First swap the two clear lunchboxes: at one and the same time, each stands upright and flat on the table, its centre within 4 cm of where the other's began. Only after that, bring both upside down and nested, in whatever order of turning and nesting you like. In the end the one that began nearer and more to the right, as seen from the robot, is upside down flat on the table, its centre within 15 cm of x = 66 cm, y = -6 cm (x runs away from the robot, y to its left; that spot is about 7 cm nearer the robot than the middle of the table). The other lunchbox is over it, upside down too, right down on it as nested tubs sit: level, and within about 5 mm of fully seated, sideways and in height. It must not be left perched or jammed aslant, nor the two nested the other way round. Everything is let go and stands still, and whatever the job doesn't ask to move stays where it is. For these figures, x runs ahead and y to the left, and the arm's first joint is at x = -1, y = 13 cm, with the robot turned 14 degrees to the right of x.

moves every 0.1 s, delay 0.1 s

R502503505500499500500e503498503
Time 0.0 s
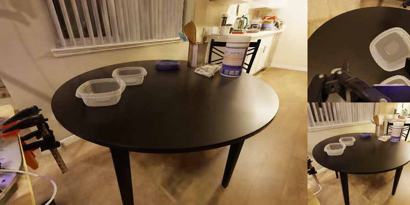C528 R452478355516597480416524549088e355398286

R508511520500494499500e513494512
R515523541499489497500e526490525
R518537559499484496500e538488537
R514548571500481497500e544490547
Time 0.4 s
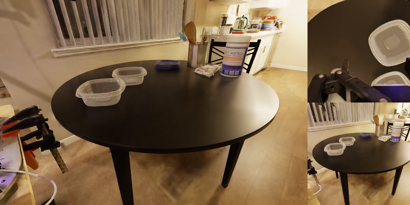C528 R456487370522596483410527535088e364395295

R505556578501478498500e545495552
R494563581502476499500e544502557
R482567579503477501500e541508557
R475565568504479503500e535513553
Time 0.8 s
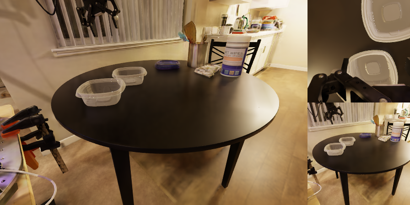C528 R455510399527596492404527507088e379394313

R472556556504482503500e527515546
R474543541503486502500e519514534
R483525523502492501500e510509520
R495507508e503503506
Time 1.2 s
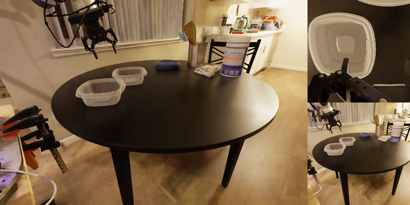C528 R443532421523597503404523485088e390400331

R501498500
R500498499
hold
hold
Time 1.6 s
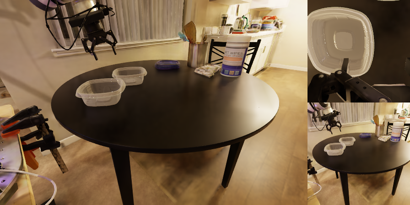C528 R443533422523597504404523484088e391400332

hold
hold
R503511502500500500460
R505523504500500500460
R507531507500500500461
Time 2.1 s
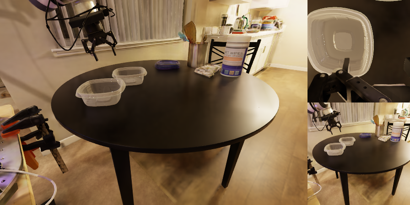C528 R443535422523597503404523484081e392401333

R508530507500499500471
R507523505500500500480
R506521504501500500488
R505517503
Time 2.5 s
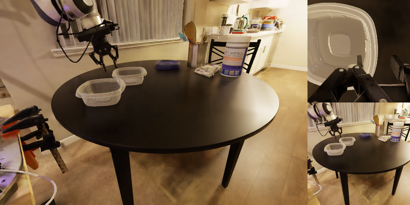C528 R446547423522597503404523483048e397406341

R504514502
R503510502
R503509502
R502508502500500499460
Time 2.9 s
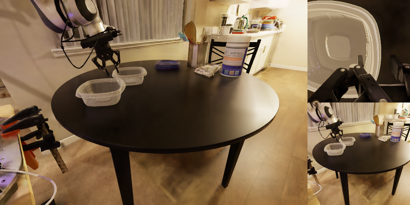C528 R447552424523597504404523483046e400409344

R503507501500500499460
R501503501500501500460
R501501501500501500466
R501500501500500500475
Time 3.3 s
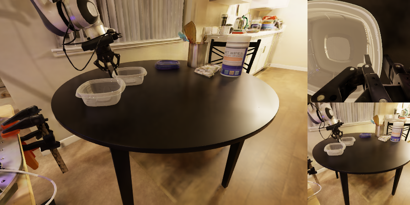C528 R447554424523597504404523483021e400410346

R500501500500500500484
R501493500500500500486
R501485500500500500486
R500473500500500500486
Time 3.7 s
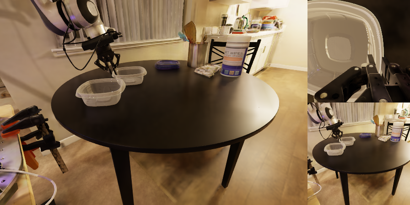C528 R448552424523597504404524483015e400409345

R498469499
R498464499
R499460499
R500475499
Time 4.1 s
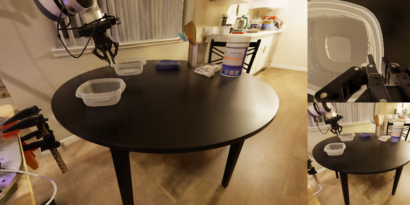C528 R448538425524597504404524483015e396404338

R499494498
R499507500
R501503501
R501498501
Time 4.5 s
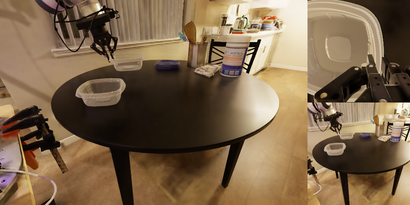C528 R447535424523597504404523483015e394402335

hold
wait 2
R489500500500502499490
R477500500500505499490
R466500500500506499490
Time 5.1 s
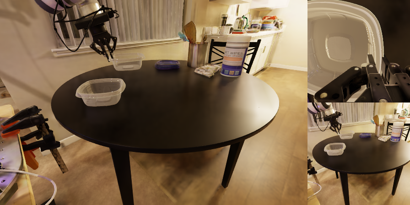C528 R445535424524597503404524485015e393402335

R467499500500506500490
R469499500500506500490
R469500500500507500490
R468499500500507500490
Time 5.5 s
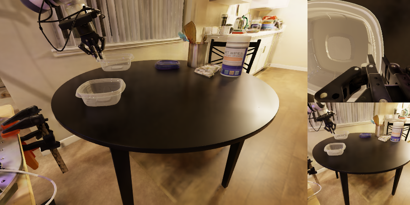C528 R431535425524597501403524495015e388401334

R468500500500506500490
R469500500500506500490
R468500500500506500490
R468499500500506500490
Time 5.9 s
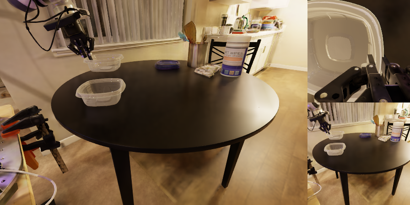C528 R418535425524597499403524504015e385400333

R468499500500507500490
R468503500500507500490
R468506500500507500490
R470512501500508500490
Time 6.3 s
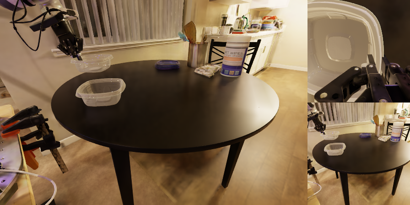C528 R404535425524597497404525513015e381400334

R473516501500508500490
R478522502500504500490
R482525502
R488525502
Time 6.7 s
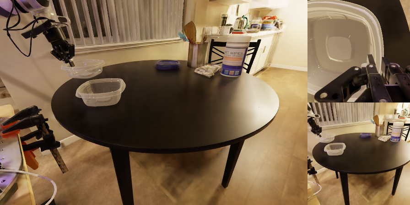C528 R393542425524597494405525521015e381402339

R492522502
R496517502
R497514501
R499511501
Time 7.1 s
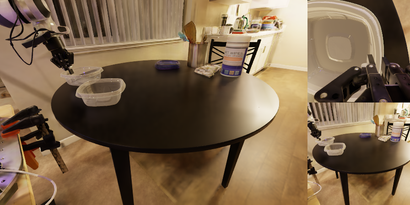C528 R390551426524597494405525521015e382405345

R499509501
R499506501500500500532
R499504501500500500532
R500502501500500500531
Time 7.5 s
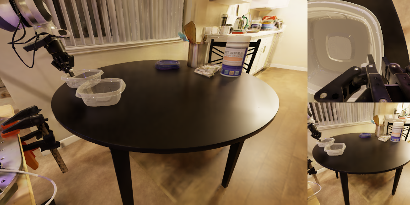C528 R390554426524597494405525521020e382406347

R500502501500500500522
R497489502500500500514
R494478502500500500505
R491463501
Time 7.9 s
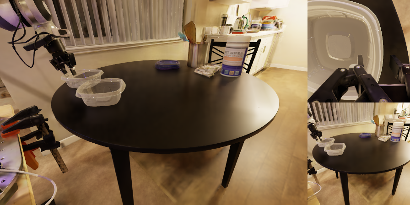C528 R389551426524597495405525521046e382406346

R489459500
R493476499
R497494498
R500506499
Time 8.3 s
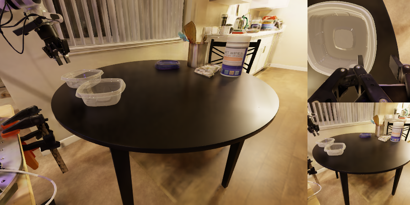C528 R386538427525597494406525521046e378401337

R500503501
hold
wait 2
R515500497500508500500e503500500
R553501488501528501500e512500499
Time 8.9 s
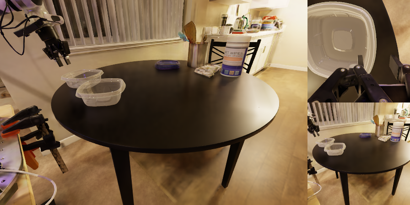C528 R387539426524597494406525523046e380401338

R596500473501550501500e522501497
R618500457500562501500e529501495
R609499446500563501500e528502493
R581499449500554501500e522501493
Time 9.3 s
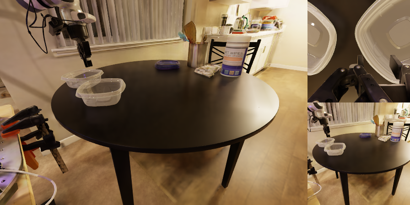C528 R427539411513597480450524583046e388401336

R548499465500534501500e513501495
R514500488500512501500e505501499
R496501502
R496501502
